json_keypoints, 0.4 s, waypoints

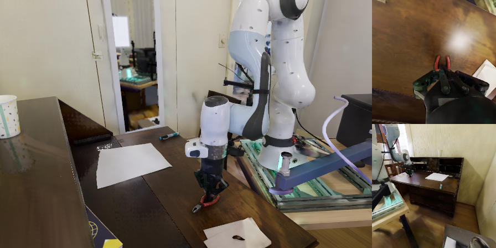R 331 238 9, 3 3 -100, -69 73 0, 3. Camera 452 858 541, -6 -92 -38, -100 6 0
{"arm": {"points": [327.4, 234.5, 128.6, 338.9, 229.3, 8.7, 322.9, 246.2, 8.7]}}

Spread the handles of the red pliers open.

{"arm": {"points": [321.6, 230.4, 131.5, 346.8, 209.9, 11.9, 304.3, 255.0, 11.3]}}
